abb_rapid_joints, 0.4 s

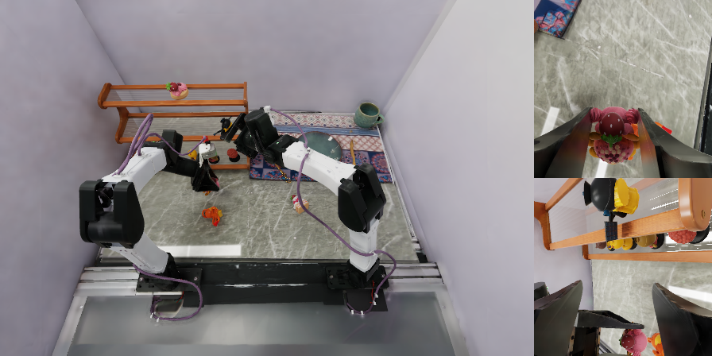R joints 43 114 95 -10 5 64, 415 104 213, 69 53 -49, -5 -65 -76, 75. L joints -3 96 67 -51 59 58, 298 165 135, 5 -86 -50, -93 -23 30, 49. Camera -122 8 859, 52 -2 -86, -2 -100 2
T_ROB_R: MoveAbsJ [42.5,114.2,95.1,-10.3,4.6,63.6], vmax, fine, tool0;
T_ROB_R: g_MoveTo 75.4;
T_ROB_L: MoveAbsJ [-2.6,96.2,66.8,-51.1,59.2,58.3], vmax, fine, tool0;
T_ROB_L: g_MoveTo 48.6;

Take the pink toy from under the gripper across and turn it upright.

T_ROB_R: MoveAbsJ [39.2,106.4,76.3,3.1,-15.7,76.3], vmax, fine, tool0;
T_ROB_R: g_MoveTo 75.3;
T_ROB_L: MoveAbsJ [-5.6,94.7,70.2,-48.3,60.9,53.1], vmax, fine, tool0;
T_ROB_L: g_MoveTo 6.0;
